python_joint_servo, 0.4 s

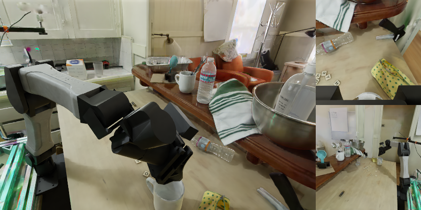R joints -60 113 106 -42 -38 -31, 320 -382 146, 79 -15 -60, -22 -98 -5, 31. Camera 125 -590 488, 48 74 -47, 85 -53 3
arm.servo_j([-1.047, 1.964, 1.852, -0.735, -0.656, -0.550])
arm.gripper.move(0.031)

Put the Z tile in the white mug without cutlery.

arm.servo_j([-0.902, 1.927, 1.868, -0.870, -0.481, -0.514])
arm.gripper.move(0.030)
